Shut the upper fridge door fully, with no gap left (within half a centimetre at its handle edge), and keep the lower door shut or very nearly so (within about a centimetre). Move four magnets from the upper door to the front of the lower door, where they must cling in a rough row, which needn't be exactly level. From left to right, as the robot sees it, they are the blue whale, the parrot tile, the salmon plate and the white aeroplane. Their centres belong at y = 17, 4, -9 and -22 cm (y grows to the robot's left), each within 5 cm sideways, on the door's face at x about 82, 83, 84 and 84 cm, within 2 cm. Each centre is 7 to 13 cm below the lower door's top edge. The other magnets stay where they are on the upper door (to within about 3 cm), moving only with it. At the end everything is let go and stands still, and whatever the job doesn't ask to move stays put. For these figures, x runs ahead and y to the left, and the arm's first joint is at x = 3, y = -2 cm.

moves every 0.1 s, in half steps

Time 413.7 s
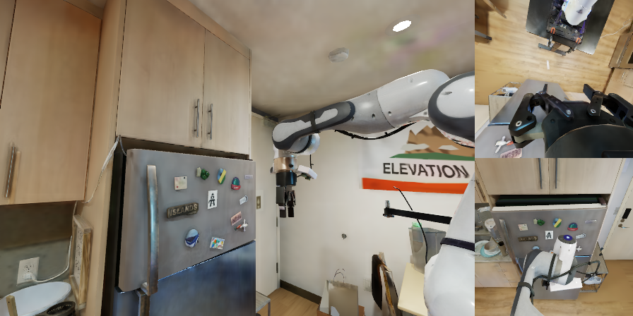C495 R545543423499599484446486417087e611474333

R488504502491512508500
R478508502483522517500
R465514507476532525500
R456518512473538529500
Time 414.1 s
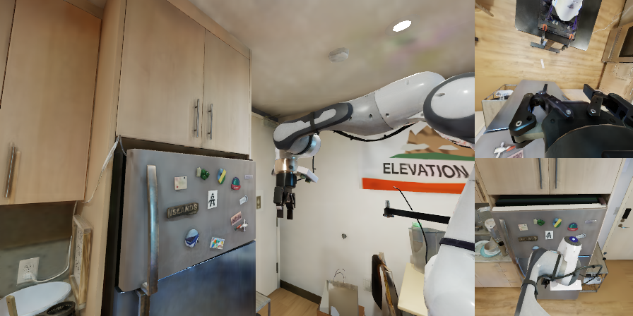C495 R543544422492597478442478422087e611474334

R445520521471540530500
R437524522471542530500
R431526525471542528500
R429526525471542528500
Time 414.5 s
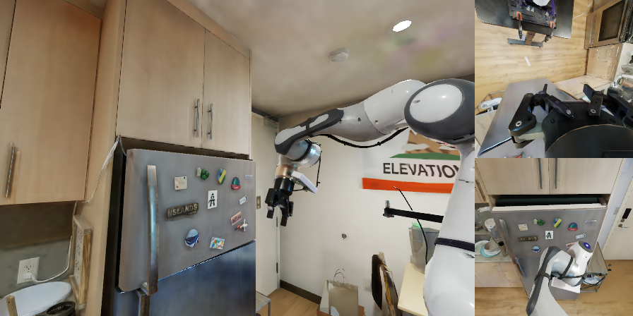C495 R533548424470589466433455441087e607473340

R429526525471542528500
R429526523471542530500
R431526523471542530500
R431526523471542530500
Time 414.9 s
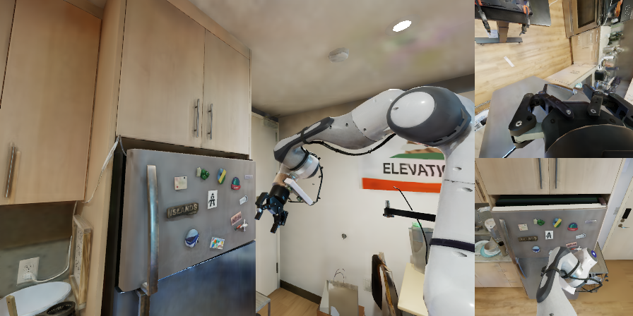C495 R523552426451578461432438462087e604474345

R433526525471542528500
R433524525471544528500
R433524525471544528500
R433524525471542528500
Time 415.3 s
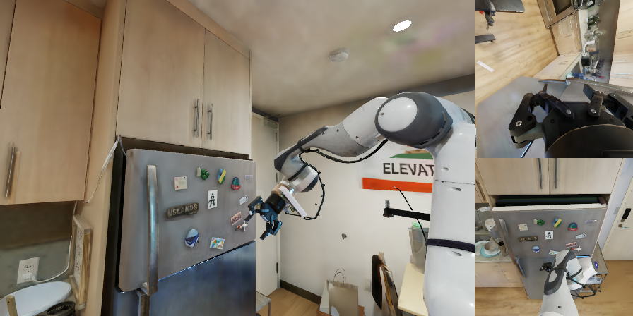C495 R512555429432563463437424486087e601474349

R435524524471542528500
R436524526469542528500
R434524527471542528500
R434524527471540528500
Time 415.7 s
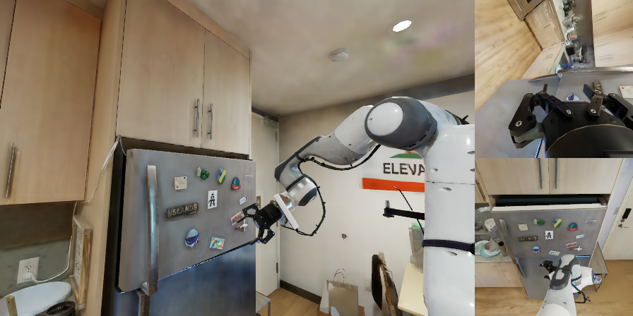C495 R502558432417547469448415511087e597475352

R432524527473540528500
R432524527473538528500
R434526529473538528500
R434526529475538527500
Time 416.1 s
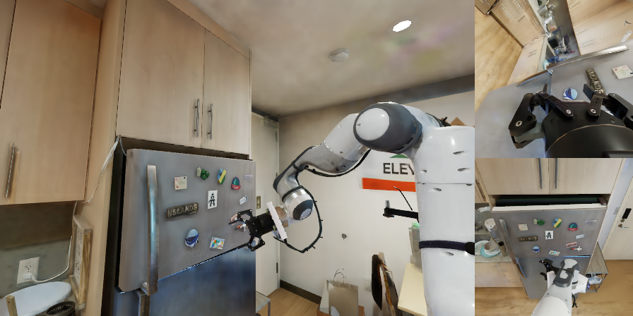C495 R492561436406529480466412533087e592476356

R435526531475540527500
R435524533475540527500
R435524533475540527500
R435524535472540526500
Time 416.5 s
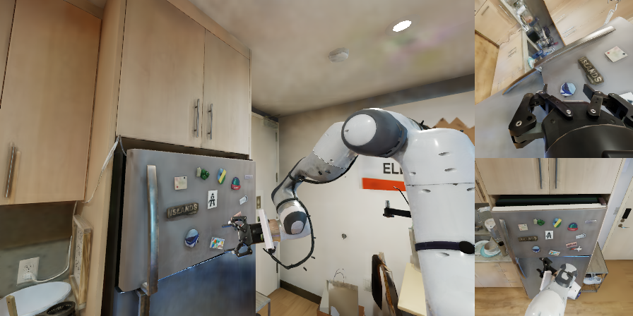C495 R482564440401513496487414550087e586478360

R438522536472538526500
R440520538472538526500
R444518539474538525500
R446514539475538527500
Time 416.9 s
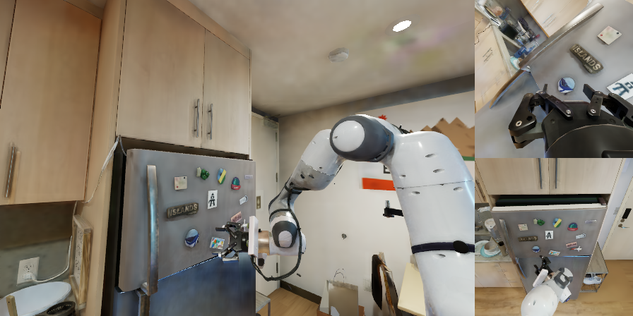C495 R474567444401502513507422562087e580480363

R450510540473538528500
R452506539473538529500
R457502541473538531500
R461498540475536531500
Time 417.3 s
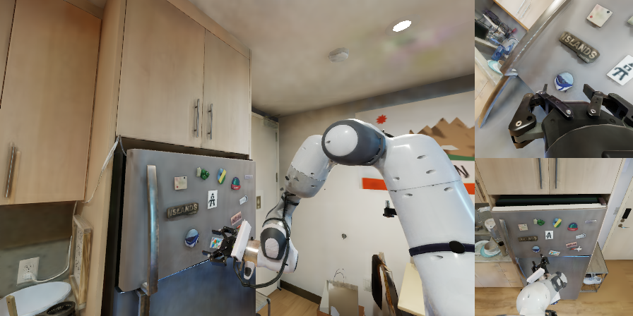C495 R467569450407491535533436569087e573483364

R471498530484526523500
R475496529484526521500
R479494530484526521500
R483492528486524521500
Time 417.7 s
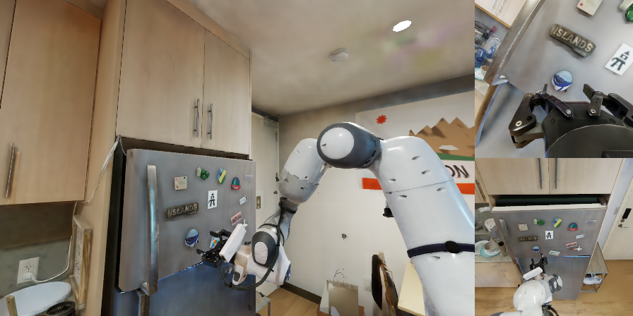C495 R463569452413486547547446570087e571485367

R485494527484526521500e615542645
R493492538482530524500e668584700
R494488546480534524500e704628732
R489472549482530526500e693632714
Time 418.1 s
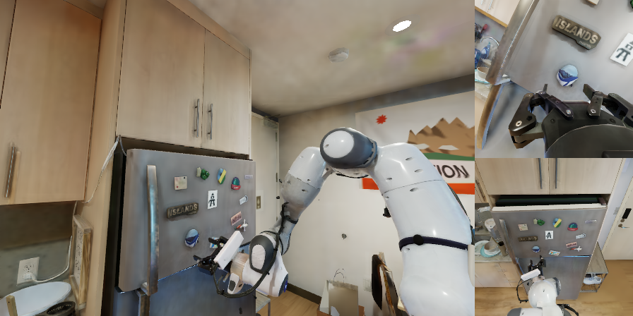C495 R462577450416488553551451570087e579490379

R484446556487528527500e678630688
R486420564491524526500e652612649
R493414571494522523500e619588604
R501440561497516517500
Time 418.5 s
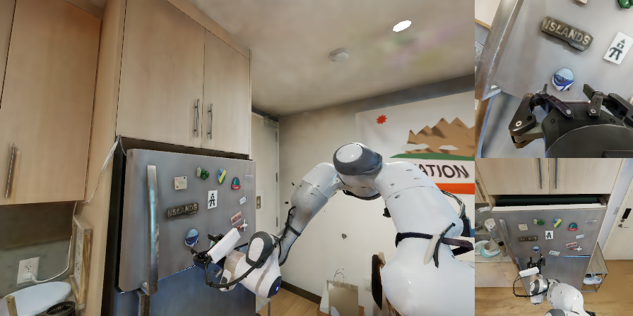C495 R460570455423482561562459567087e595500396

R500478535497508507500
R492498512
R490498502
R493494503
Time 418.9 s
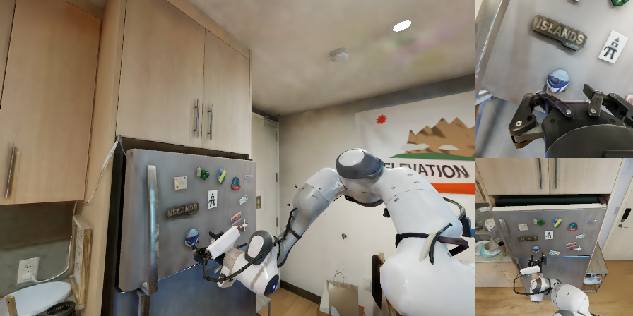C495 R460569457425481563565461566087e599504400

R497496505
R499498506
R503500504
hold
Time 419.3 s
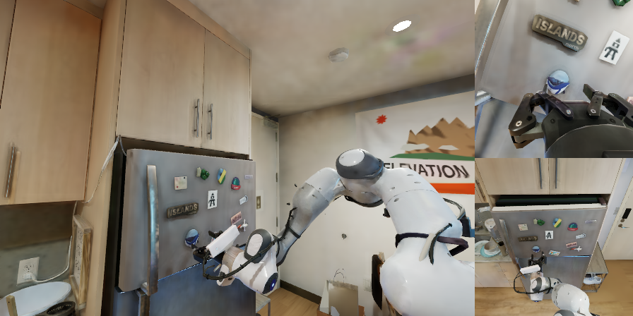C495 R460568458424482563564461566087e599504400

hold
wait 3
R491502496502500500500
R480504493504500497500
R473506497506500497500e499534525
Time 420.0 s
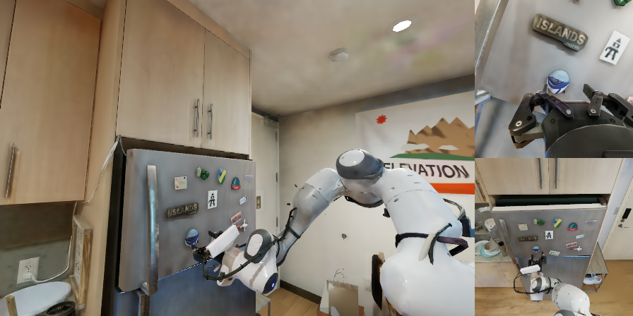C495 R459569458424482563564460566087e599505401

R465506500507500495500e498544531
R461506509507500495500
R463508517505500495500
R461506522505500495500e494550532
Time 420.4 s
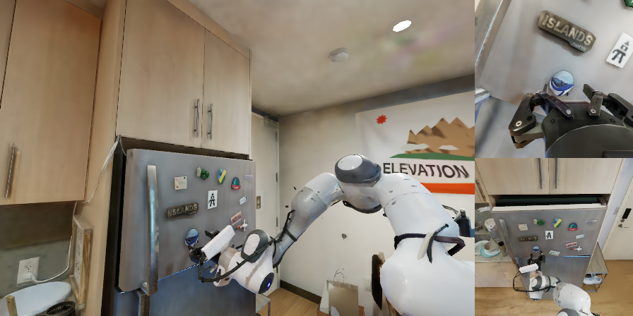C495 R456569458424482562563456564087e599509404

R461504522505500495500e494550532
R463504519
R467506520
R470508516
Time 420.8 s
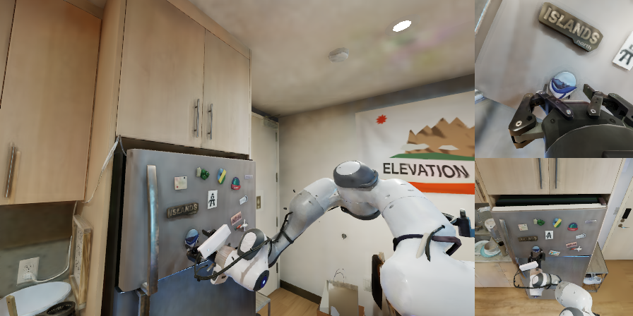C495 R453569461424482562562454563087e600514407

R472506511e499548525
R473504509e500550524
R475504509
R480506512
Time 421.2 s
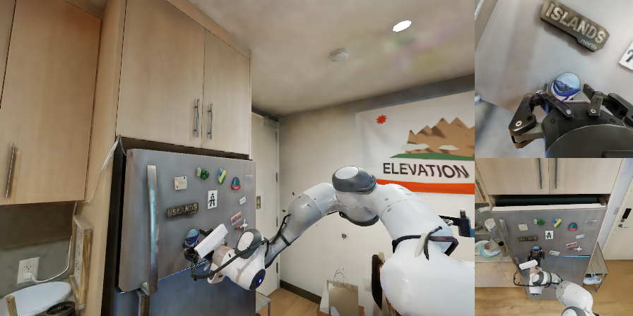C495 R449569462423482562562453563087e600519410

R484506513e504548522
R482504512e504546520
R482502512
R482504514
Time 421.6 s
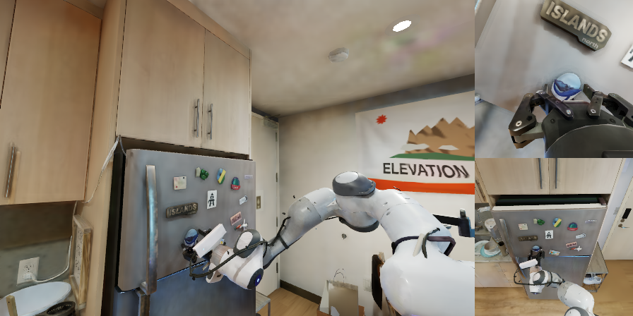C495 R448569463423482562562453563087e601524412

R482504514
R481504516e497544515
R477502519e495548517
R475502521
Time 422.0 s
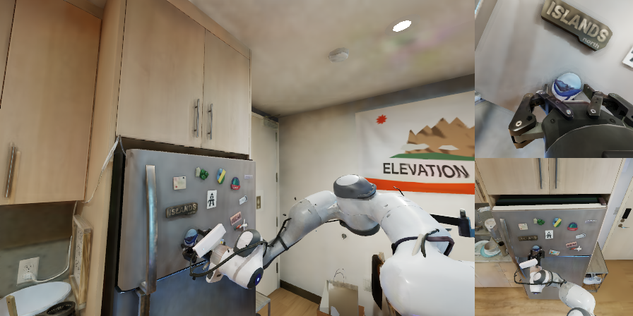C495 R447569463422483561561453564087e602527413

R472502524
R468502526
R467502529e476550515
R463502529e474552515
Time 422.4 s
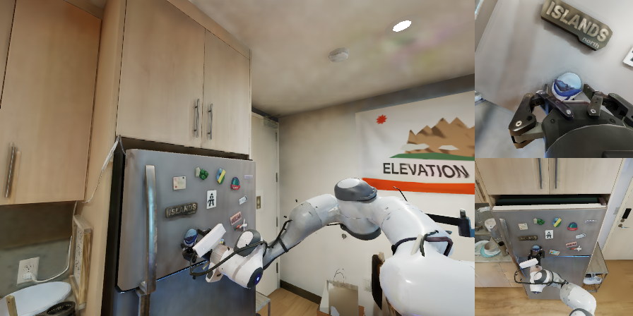C495 R447569464422483560560453564087e603530414

R461502532
R460504534
R460504534
R463502529e467542510
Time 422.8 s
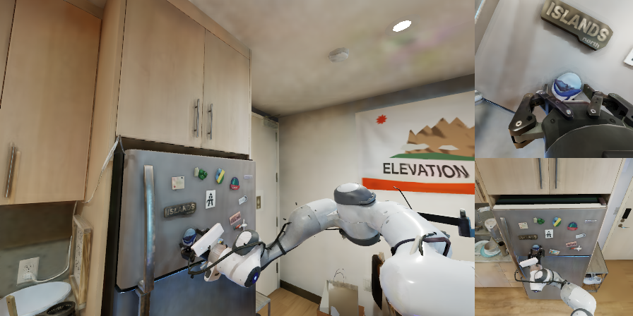C495 R445569466423483561561453564087e602535415

R468502526e471534507
R476506515
R481508508
R481508508
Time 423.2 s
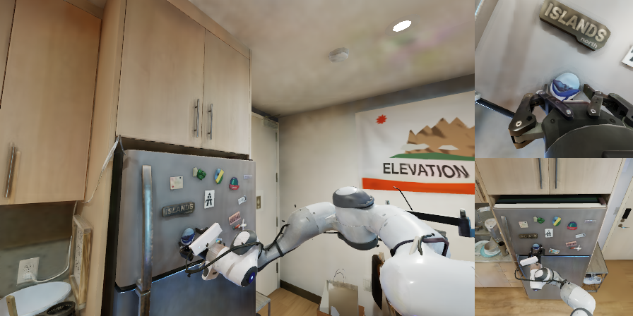C495 R444569467423482562562453563088e602538416

R481508508
R481508508
R481508508
R499508492
R516510479
R516510479
R514508479
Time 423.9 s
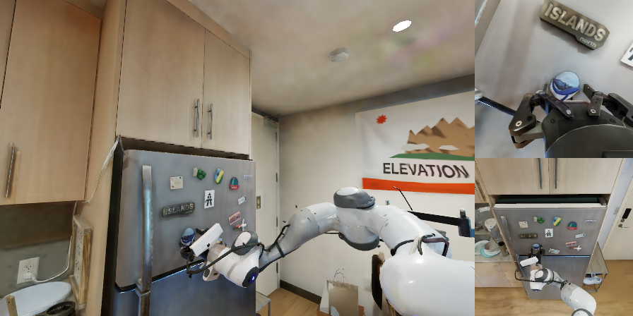C495 R445569467423482562562453563087e603538416

R509504484e517522505
R502502487e513528506
R498504488500500502489
R498508488500498500489
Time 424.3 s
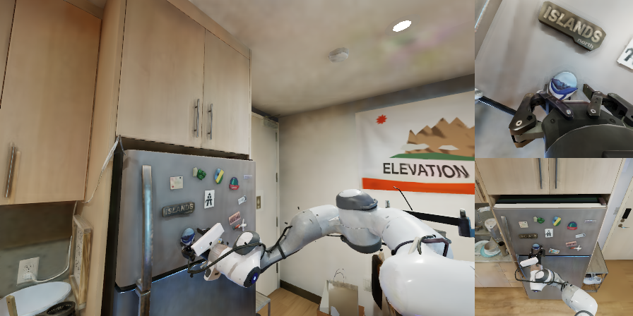C495 R446569466424482562562453563081e605540416

R496508489500498500460
R498506490500500500469e502516502
R496504491500500500470e502512502
R497502493500500500476
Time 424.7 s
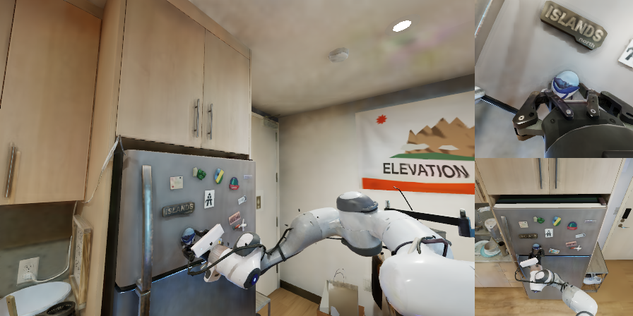C495 R446570466423482562562453563069e605542417

R497502493500500500476
R497502493500498500476
R497502493
R497502493
R497502493
R497502494
R508510478
R520520464
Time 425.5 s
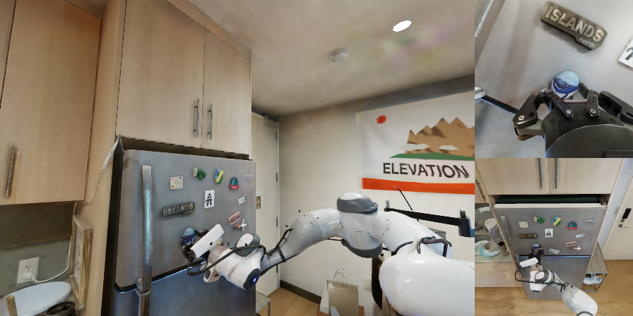C495 R446570465423482562562453563069e606543417

R523546449
R526570442
R528576452
R519582460498506502490
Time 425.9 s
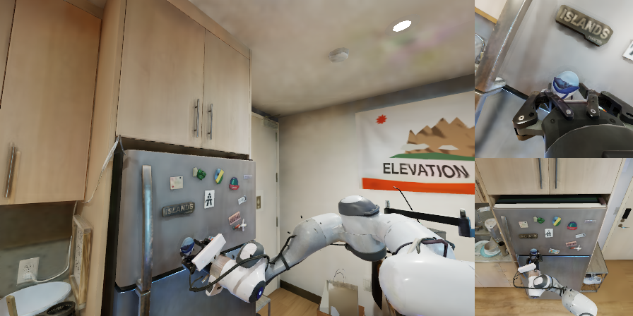C495 R448579457421483559559452565069e608547417

R512584467499506504490
R507582470501506504490
R499588474501506504490
R491590475501506504490e454520503
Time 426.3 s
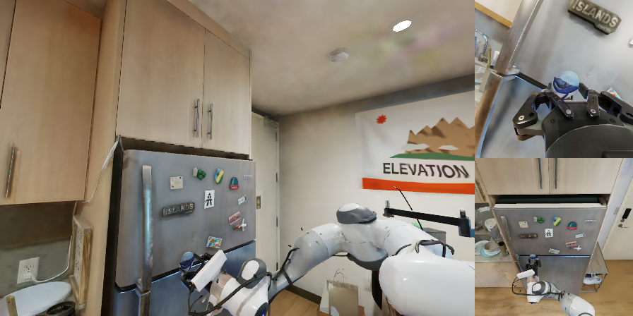C495 R449590452421483560559453565069e607553417

R488588478501506504490e443510502
R482588481
R477586484
R476584490e424504498
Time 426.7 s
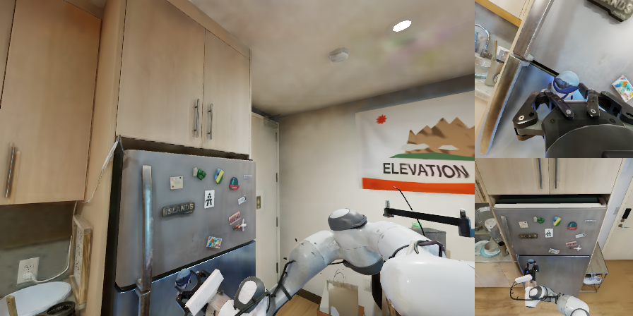C495 R447605446422484561560452564069e600557418

R473588497e418506495
R467588500
R468572502
R462562513503502506490e414506488
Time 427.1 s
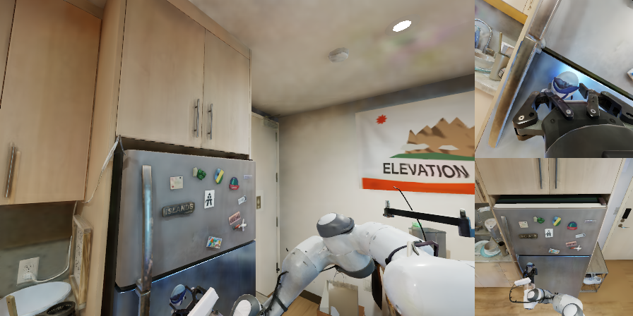C495 R443619444422485561560452564069e591560417

R461556522503502506490e414502484
R464544525503502506490
R462528534501502506490
R465514539501502506490
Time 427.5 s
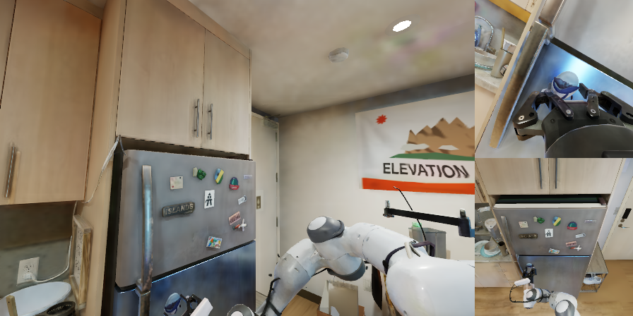C495 R438625445422484560560452564069e583562415

R469508542501504506490e440484485
R478508535e447478488
R479506530
R481498530
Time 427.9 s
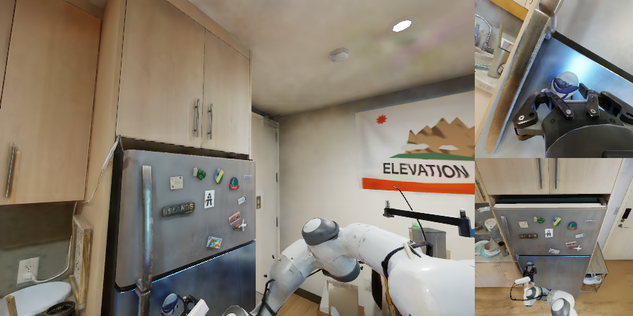C495 R435628447423483561561452564069e578563414

R483492530
R487490529
R489492527
R488496525
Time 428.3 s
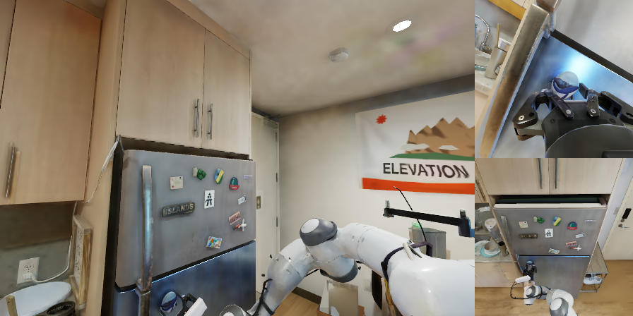C495 R433627449423482561561452563069e576563413

R488496523e468472492
R488498521e468472492
R488498521
R489494518
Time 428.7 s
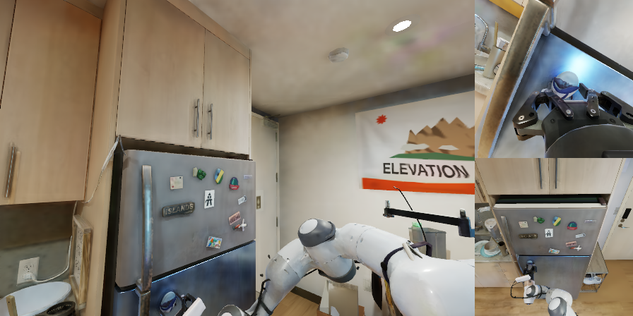C495 R432628451424482562562453563069e574563413

R493492516
R494492513
R496494509
R497494507
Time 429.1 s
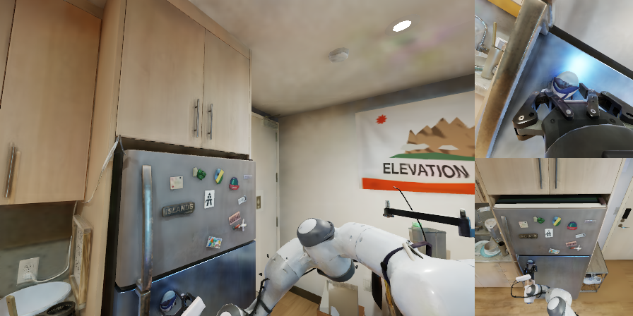C495 R432627452424481562562453563069e573563412

R497494507
R497494507
R497494507
R497494507
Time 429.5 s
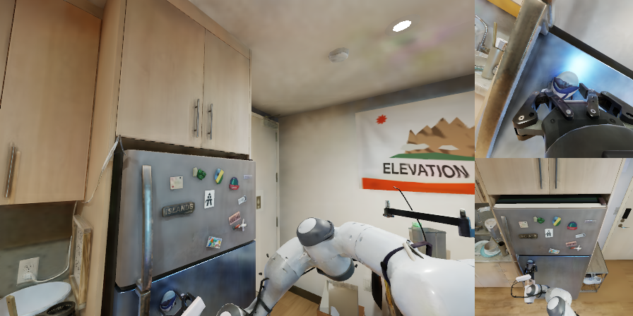C495 R432627452423482562562453563069e573562412

R497494507
R497494507
R497494507
R497494507
R497494507
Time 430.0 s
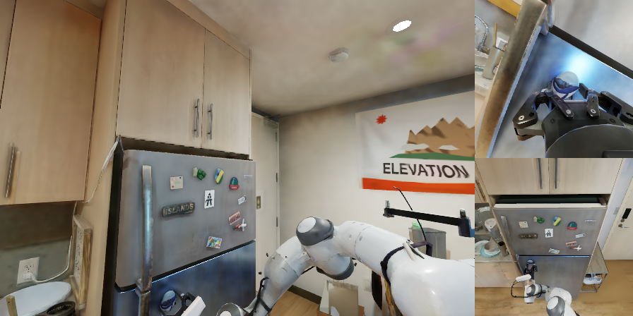C495 R432627452423482561562453563069e573561412

R499494504500500500518
R499494504500500500518
R500494502500500500518
R504494499500500500512
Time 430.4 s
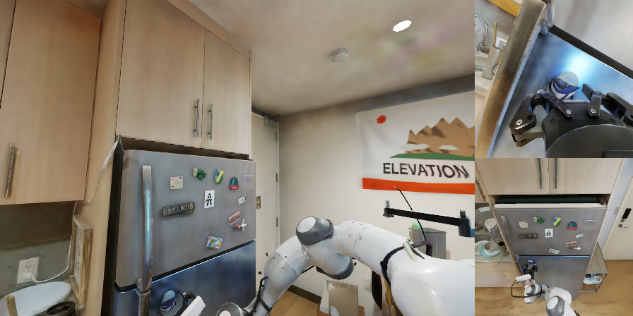C495 R432627452423482562562453563086e573561412

R528488487508502490500
R552484476517504481500
R586458492523506471500
R614430513526506467500
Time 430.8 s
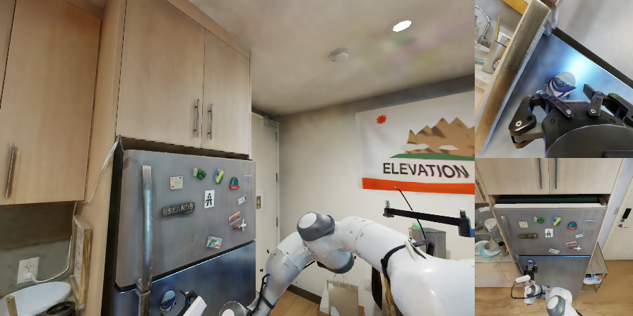C495 R436626451423484562559445559087e575555413

R630406541528506464500
R635390556529506462500e622356510
R627388560531504460482e617354494
R615388558529502460482
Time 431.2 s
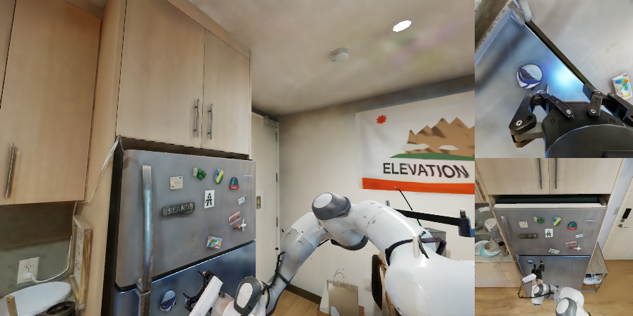C495 R453612463424488564551428547081e589538415

R604392558529502460484
R596392557529502460494
R587394561529502458500
R583394564529502458500e548378442
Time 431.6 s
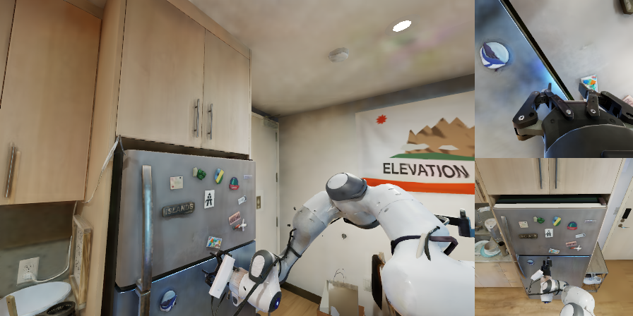C495 R467597476424492565539415535069e599521410

R571404562529502458500e534396445
R560414560529502460500
R536444542521502470500
R513468526513500481500
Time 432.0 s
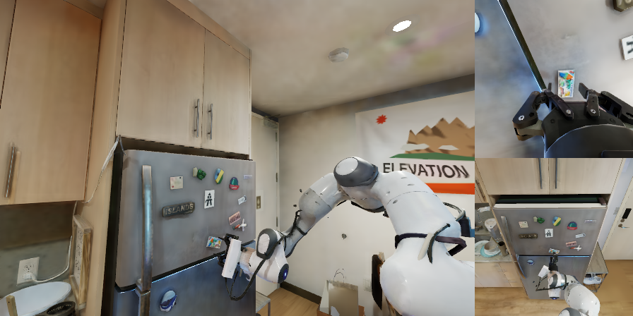C495 R476584485424496565525406524069e602509404

R499486514506500489500
R492498512502498491500
R490502514501500494500
R490502514e509520515
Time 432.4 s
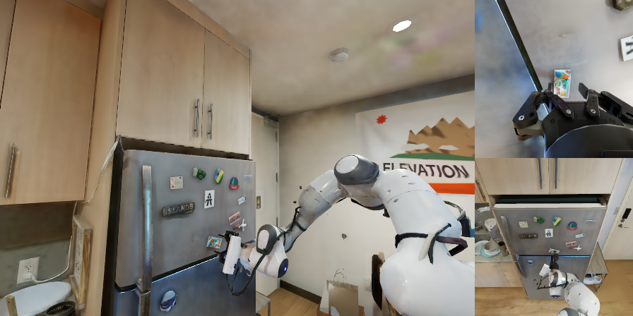C495 R476582487424497565523405523069e602508403

R492504510e509520515
R493506507
R493508505
R493508505
